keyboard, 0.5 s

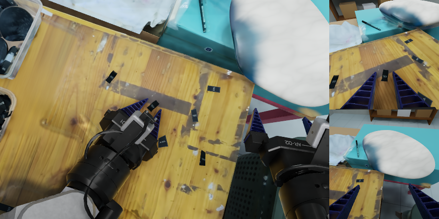R 340 577 59, 12 58 81, 99 0 -14, 102. L 108 686 86, 57 40 71, 78 0 -63, 35. Camera 704, 19 97 12, 98 -19 0

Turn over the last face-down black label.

L> a33 r61 w17 k3 q3 j2 z4
